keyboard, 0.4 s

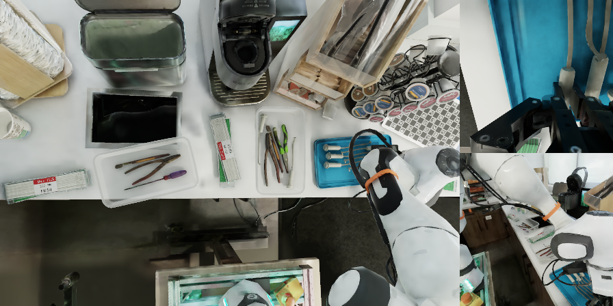R 684 867 17, 26 97 0, 1 0 100, 15. Camera 891, 16 98 6, 99 -16 0

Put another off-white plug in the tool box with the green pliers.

> a14 r46 w5 k1 q4 x15
